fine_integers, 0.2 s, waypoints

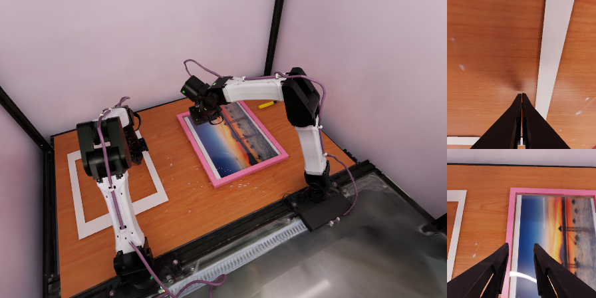R 425 -53 141, 57 0 -82, 1 -100 0, 36. L 423 225 23, 0 1 -100, 1 -100 -1, 0. Camera -250 178 782, 59 -29 -76, -44 -90 0
42543,-5291,14109,-29962,-105,-9374,3561,42296,22473,2313,-31347,-156,21,0

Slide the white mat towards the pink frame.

41846,-5764,14515,-30009,-55,-9216,3615,41687,22600,1453,-31314,-60,314,0
